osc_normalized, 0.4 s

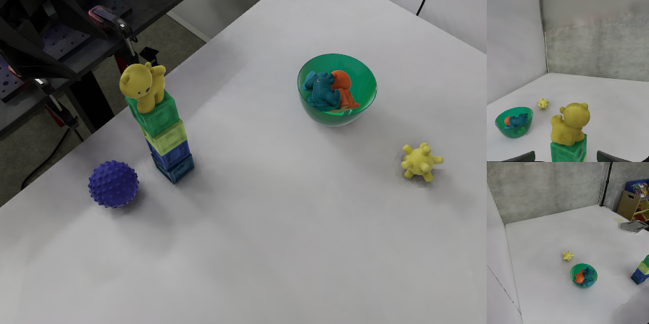R 324 -89 269, 93 36 -1, 36 -93 -2, 74. Camera 752 -237 701, -31 34 -89, 75 66 0

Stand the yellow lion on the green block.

done
